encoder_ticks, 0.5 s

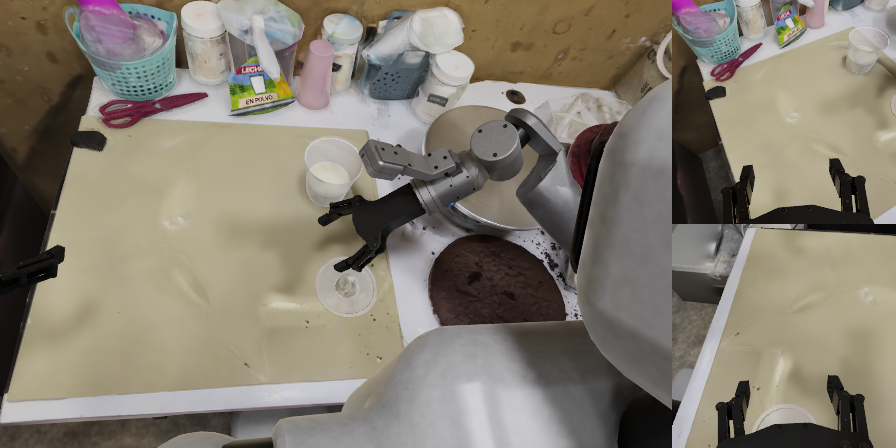R joints 36 27 -48 -103 10 38 68, 315 79 171, -18 77 -61, 98 20 -4, 72. L joints 54 32 -79 -127 -34 46 -68, 260 435 277, 75 -32 -58, -39 -92 0, 72. Camera 19 206 725, 50 -20 -84, -10 -98 18
2461,2361,1501,881,2160,2475,2818,72,2663,2407,1145,608,1661,2569,1272,72

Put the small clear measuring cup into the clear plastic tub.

2644,2350,1245,930,2109,2460,2822,72,2663,2407,1145,608,1661,2569,1272,72
